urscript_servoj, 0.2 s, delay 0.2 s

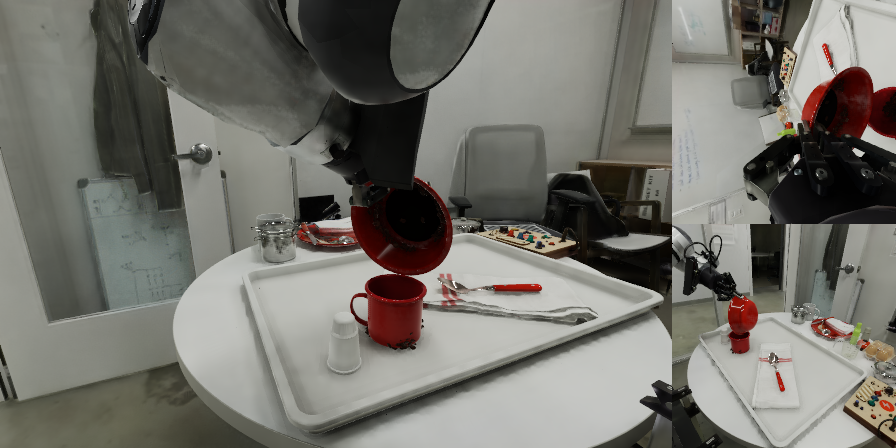R joints 46 22 -1 -117 -58 94 51, 491 191 249, 36 -84 -40, -17 36 -92, 7. Camera 124 483 300, 86 -45 -25, -47 -88 -3
servoj([0.8097, 0.3772, -0.0104, -2.0341, -1.0060, 1.6408, 0.8926])
rq_move(235)

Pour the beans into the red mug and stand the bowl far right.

servoj([0.6369, 0.1239, -0.0746, -2.1940, -0.8891, 1.9539, 0.6681])
rq_move(255)
